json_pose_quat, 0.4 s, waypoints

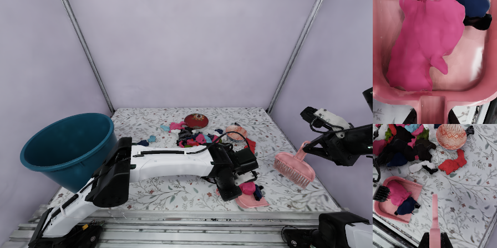R 174 -344 264, 51 26 -82, 55 -83 8, 7. L 146 -143 45, 8 -31 -95, -97 -25 0, 25. Camera -92 8 579, 77 2 -64, 2 -100 -1
{"right": {"position": [0.174, -0.344, 0.264], "rotation": [0.049, -0.910, -0.289, -0.295], "gripper": 0.007}, "left": {"position": [0.146, -0.143, 0.045], "rotation": [0.100, 0.779, -0.606, 0.127], "gripper": 0.025}}

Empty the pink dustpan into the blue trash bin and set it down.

{"right": {"position": [0.172, -0.305, 0.232], "rotation": [0.043, -0.832, -0.434, -0.344], "gripper": 0.000}, "left": {"gripper": 0.000}}
